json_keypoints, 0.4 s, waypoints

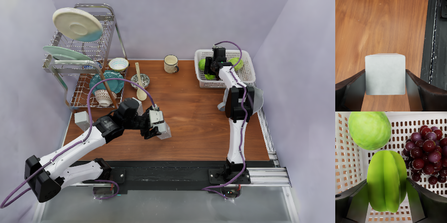R 611 -270 85, 71 -3 -71, -6 -100 -3, 55. L 179 40 212, 20 -84 -51, -98 -18 -10, 57. Camera -160 5 965, 48 -1 -88, 0 -100 1
{"right": {"points": [525.7, -266.7, 169.4, 613.0, -232.3, 85.7, 608.3, -307.2, 83.8]}, "left": {"points": [154.5, 140.1, 272.4, 141.6, 32.6, 208.1, 216.6, 46.5, 215.4]}}

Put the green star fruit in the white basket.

{"right": {"points": [526.7, -268.7, 140.7, 610.4, -246.2, 55.9, 610.5, -281.2, 54.0]}, "left": {"points": [154.5, 139.9, 271.9, 161.9, 36.1, 209.5, 197.4, 42.7, 213.2]}}
